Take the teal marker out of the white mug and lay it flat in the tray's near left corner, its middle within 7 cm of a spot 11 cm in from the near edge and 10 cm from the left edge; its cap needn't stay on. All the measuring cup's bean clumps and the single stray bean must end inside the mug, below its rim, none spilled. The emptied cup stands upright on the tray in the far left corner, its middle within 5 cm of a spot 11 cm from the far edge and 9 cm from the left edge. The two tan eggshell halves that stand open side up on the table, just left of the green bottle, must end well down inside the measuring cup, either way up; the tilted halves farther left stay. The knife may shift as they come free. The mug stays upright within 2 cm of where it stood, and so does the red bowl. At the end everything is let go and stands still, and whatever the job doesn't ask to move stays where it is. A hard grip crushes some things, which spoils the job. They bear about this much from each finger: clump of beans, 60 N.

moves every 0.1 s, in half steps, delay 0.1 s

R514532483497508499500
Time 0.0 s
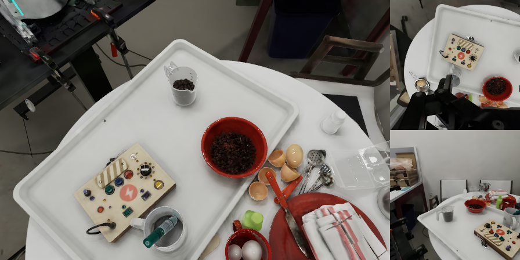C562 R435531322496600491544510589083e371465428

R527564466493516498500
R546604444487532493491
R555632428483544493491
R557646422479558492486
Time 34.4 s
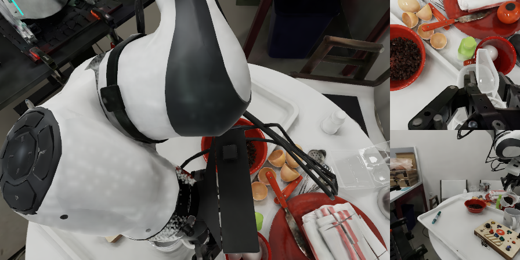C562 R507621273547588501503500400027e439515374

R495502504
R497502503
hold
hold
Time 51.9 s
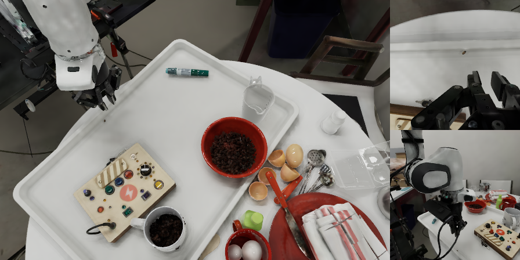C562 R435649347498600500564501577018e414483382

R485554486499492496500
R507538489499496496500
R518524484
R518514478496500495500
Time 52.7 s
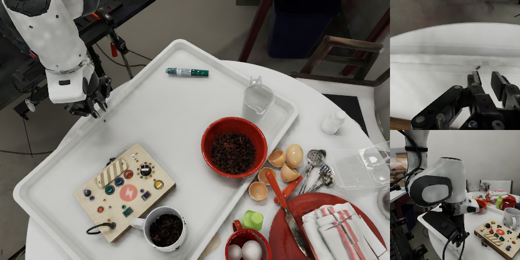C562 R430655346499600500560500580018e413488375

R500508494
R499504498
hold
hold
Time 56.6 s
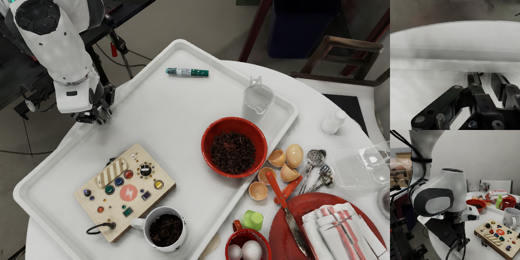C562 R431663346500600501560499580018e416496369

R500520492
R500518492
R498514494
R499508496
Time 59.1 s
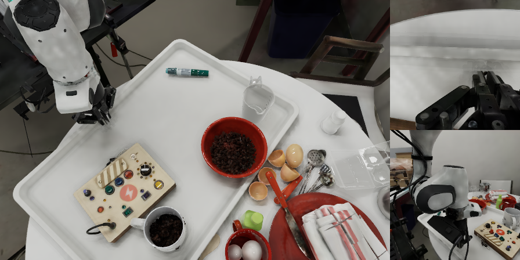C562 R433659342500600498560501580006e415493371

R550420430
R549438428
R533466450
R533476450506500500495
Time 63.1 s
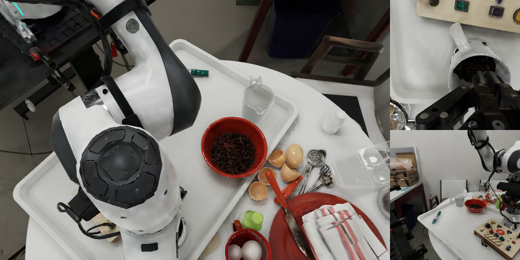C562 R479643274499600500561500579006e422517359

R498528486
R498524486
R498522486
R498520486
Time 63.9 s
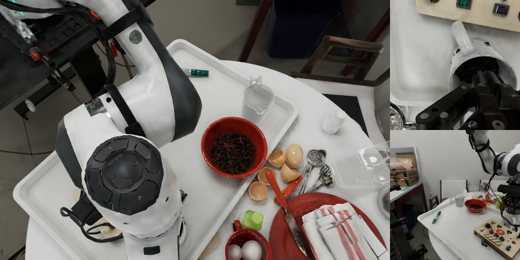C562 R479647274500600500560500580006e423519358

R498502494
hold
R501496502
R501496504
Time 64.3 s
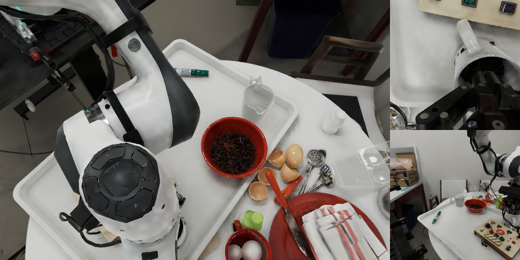C562 R479648272500600500560500580006e422521357

R500498506
R500498506
R500498506
R500498506
R500498506
R500498506
R500498506
R497498505
R497498505
R497498503
R497498503
R497498503
R497498503500500500517
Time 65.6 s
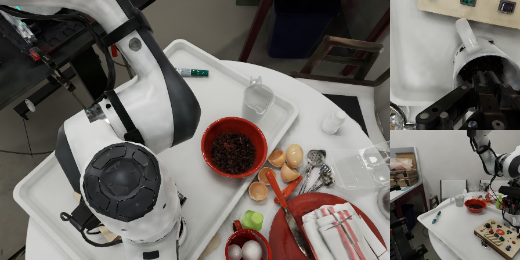C562 R479648272500600500560500580006e422521358

R497496503500500500517
R497496503500500500515
R498496501500500500507
hold
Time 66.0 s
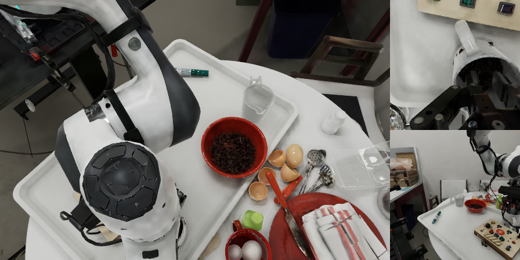C562 R479648273500600500560500580022e422521358

hold
hold
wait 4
R500474500
R500446500
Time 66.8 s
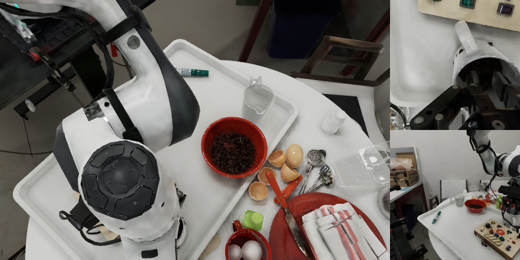C562 R479647273500600500560500580022e422520358

R507428502
R509420510
R545432532497502499500
R579450551495504497500
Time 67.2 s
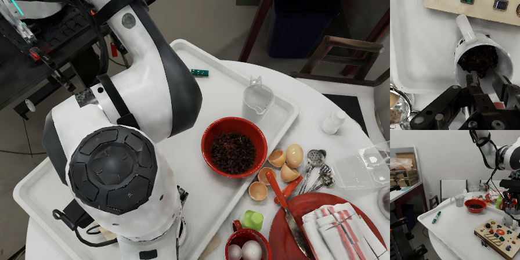C562 R481638272501600499559500580022e422515360

R616476571489510497500
R642496580484512495500
R654514578479514494500
R650524571477514493500
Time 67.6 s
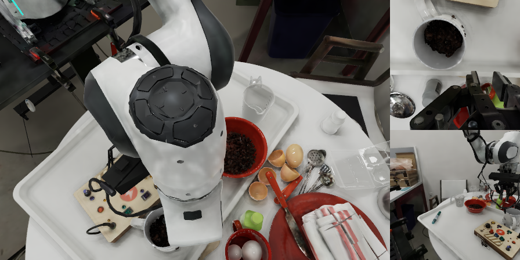C562 R498633282505600496562500579022e427511365

R641538557475514493500
R639550545475514495500
R611566522478512496500
R590574499480508498500
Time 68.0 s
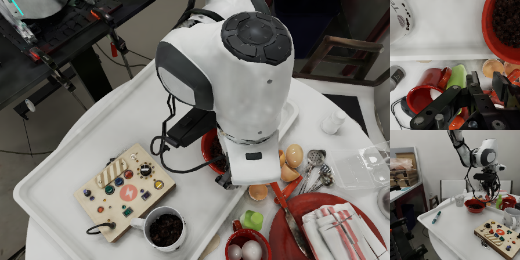C562 R520636296509599488567503575022e437514373

R554580471483506499500
R529582451485504500500
R516560449488502502500
R516538457490500501500
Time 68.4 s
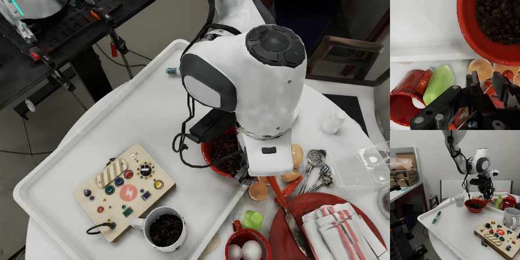C562 R526646298509598484569505573022e443522375

R519520467490500501500
R519508473490500501500
R518506478492500500500
R514508479492500500500
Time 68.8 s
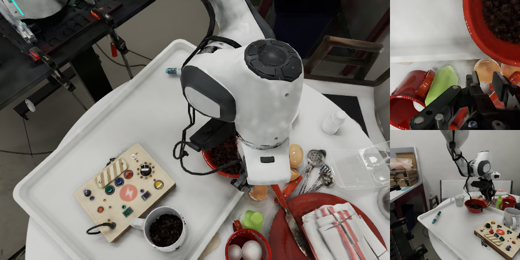C562 R527649296509598483569506572022e444526374

R514510483492500500500
R510508486494500502500
R510502491
R507498496
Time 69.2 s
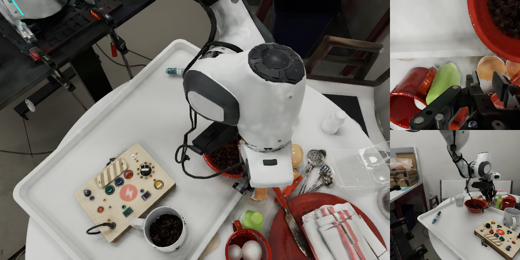C562 R528650294509598481569508572022e444529374

R504496499
R498494501
R496496501
R494498502
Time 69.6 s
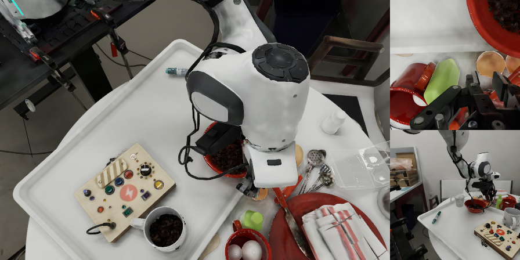C562 R529650293509597479569509572022e445530374

R495498504
R495498504
R495498506
R495498506
R495498506
R495498504
R497498503
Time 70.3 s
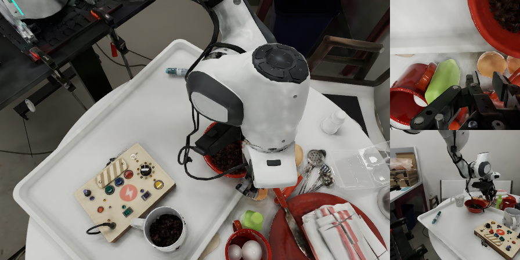C562 R529650293509597479569509572022e445530374

R497498503
R497498503
R499496503
R499496503
R497512499
R494526495
R496532495
R498538492
R501540491
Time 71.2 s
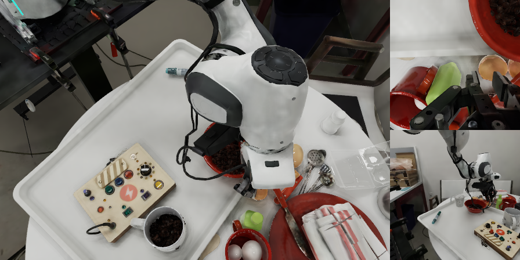C562 R528651293508598480569509572022e445530374

R507540487
R510534486
R516532485498498494500
R517530482496498495500
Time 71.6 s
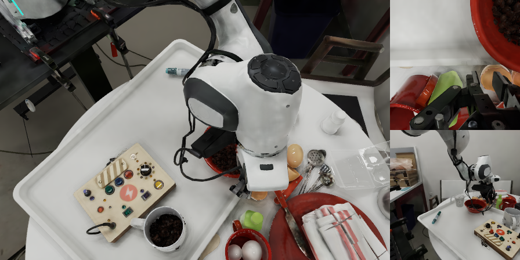C562 R526655294506598481569509572022e445532373

R519532481496498495500
R520530483496498495500
R518524484496498495500
R518520484496498495500
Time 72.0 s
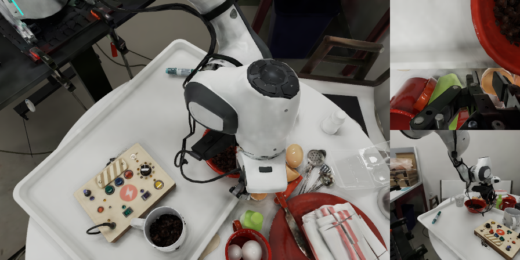C562 R526657294506598481569509572022e445534373

R518516484496498495500
R518514484496498495500
R516514485496498495500
R514514485498498494500
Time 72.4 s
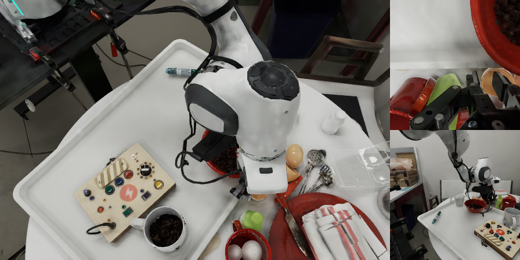C562 R527658293507598481569509572022e445536373

R511510488
R510504491
R508500498
R505496503
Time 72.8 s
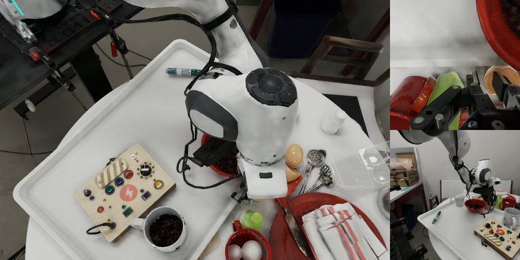C562 R528660291508598479569509572022e445539372

R504496505
R502496506
R499498504
R497498505
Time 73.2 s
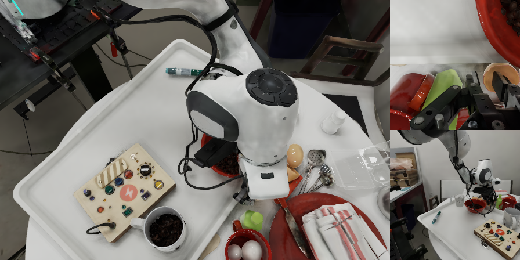C562 R529660291509597480568509572022e445539372

R497498503
R497498503
R497498503
R497498503
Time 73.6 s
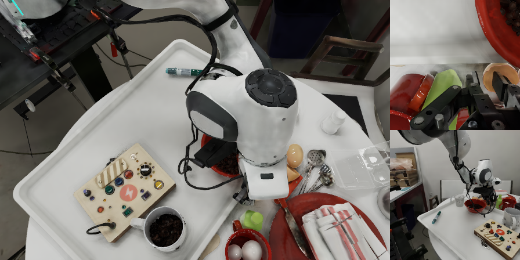C562 R529660291509598480569508572022e445539372

R497498503
R497498503
R497498503
R497498503
R497498503
R497498503
R497498503
R497498503500502500478
R497498503500500500478
R499498503500500500481
R500498500500500500490
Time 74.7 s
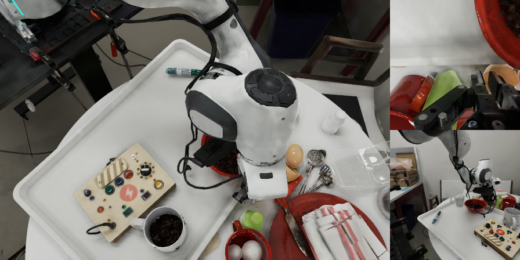C562 R528659291509598480569508572008e445539372

R500500500500500500495
R500502500498500501495
R500502500498500501495
hold
hold
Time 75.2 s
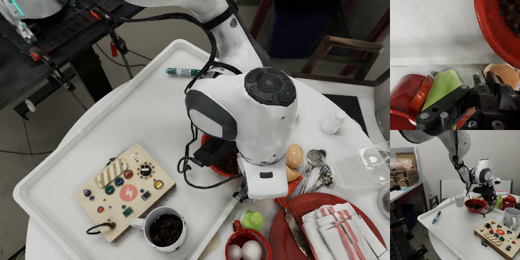C562 R528659291510598480569508572005e445538372

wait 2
R496476499
R491450499
R488418502
R485390505501498502495
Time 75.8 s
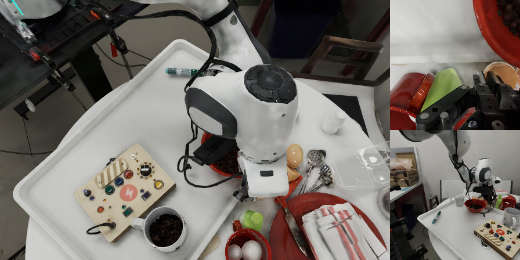C562 R528657292510597480569508572005e445535372

R485374528503496501495
R485368553505492503495
R488380591508490504495
R492394622510488505495
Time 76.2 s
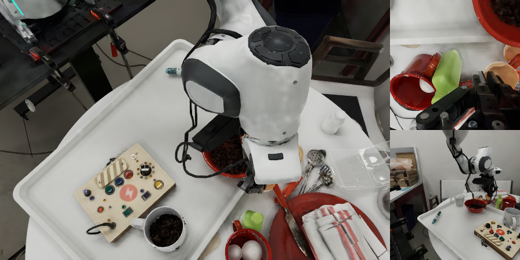C562 R529640293512597479568507573005e443522375

R492422630510488505495
R490444624508488506495
R489458612508490506495
R489474573506494505495
